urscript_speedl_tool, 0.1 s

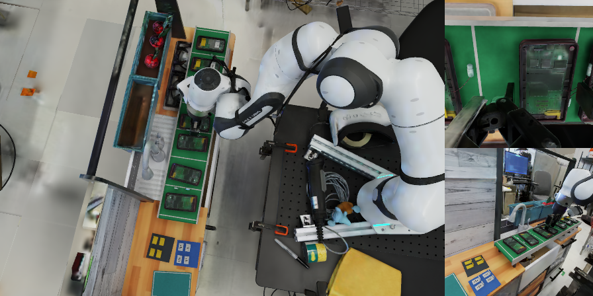R -97 1208 404, -16 99 -2, -13 -4 -99, 71. Camera 1291, 0 97 25, 100 0 0

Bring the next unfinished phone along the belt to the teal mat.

speedl(in_tool([0.000, 0.000, 0.000, 0.00, 0.00, 0.00]), a=5)
rq_move(52)
